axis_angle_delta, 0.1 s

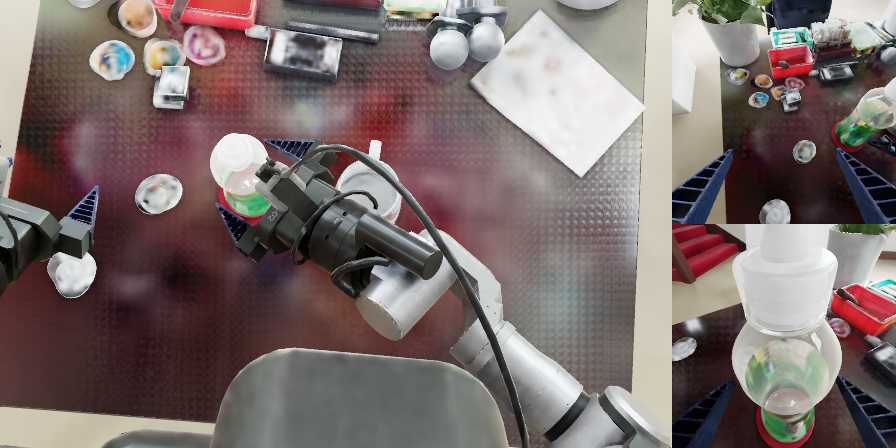R 388 125 118, 48 78 -39, 85 -52 0, 103. L 336 327 248, 77 -20 -61, -25 -97 1, 103. Camera 134 -10 1159, 19 1 -98, 8 -100 0

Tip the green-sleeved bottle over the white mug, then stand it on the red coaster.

right position: -1.4 -2.5 1.5; rotation: 0.19 0.35 -0.92 0.2; gripper: 10.3
